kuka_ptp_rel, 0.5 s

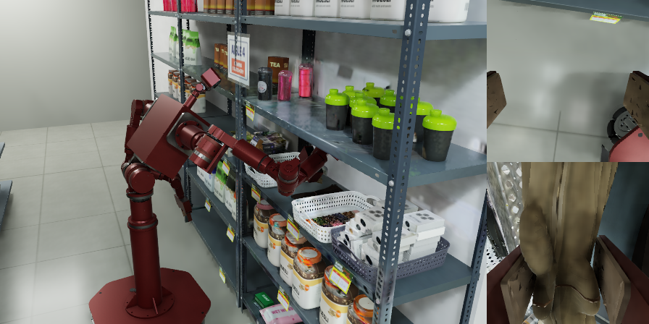R joints 0 33 63 -84 101 100 31, 637 -396 82, 5 61 -79, -16 -78 -61, 32. L joints 63 89 -75 -78 8 53 -19, 384 404 -416, 23 0 -97, 1 -100 0, 74. Base. Head -30 56. Camera -479 -1850 814, 46 82 -34, 87 -49 0

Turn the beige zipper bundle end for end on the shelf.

R: PTP_REL {A1 2.82, A2 3.69, A3 -3.62, A4 -2.69, A5 -7.66, A6 0.78, A7 4.46}
R: GRIP(0.0)
